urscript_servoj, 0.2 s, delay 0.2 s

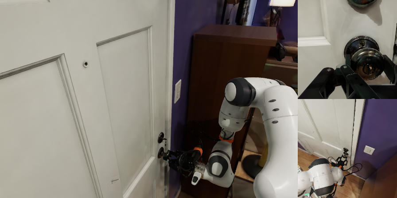R joints -38 49 11 -138 128 91 -7, 544 -23 -184, 93 36 1, 36 -93 -5, 53. Camera 21 501 623, 68 -53 -51, -63 -77 -3
servoj([-0.6615, 0.8592, 0.1926, -2.4084, 2.2425, 1.5926, -0.1159])
rq_move(100)

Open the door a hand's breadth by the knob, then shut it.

servoj([-0.6356, 0.8543, 0.1887, -2.4060, 2.2744, 1.5932, -0.1165])
rq_move(218)
